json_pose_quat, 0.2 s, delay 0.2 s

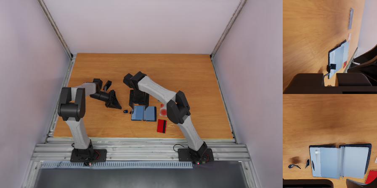R 260 17 70, -3 -4 -100, -6 -100 4, 66. L 278 141 48, -7 -86 -51, -2 -51 86, 0. Camera -141 14 947, 50 -1 -86, -1 -100 1
{"right": {"position": [0.260, 0.017, 0.070], "rotation": [0.019, 0.999, -0.031, -0.014], "gripper": 0.066}, "left": {"position": [0.278, 0.141, 0.048], "rotation": [0.497, 0.867, -0.025, -0.026], "gripper": 0.000}}

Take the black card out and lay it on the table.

{"right": {"position": [0.261, 0.014, 0.044], "rotation": [0.041, 0.998, -0.035, -0.012]}, "left": {"rotation": [0.497, 0.867, -0.026, -0.026]}}
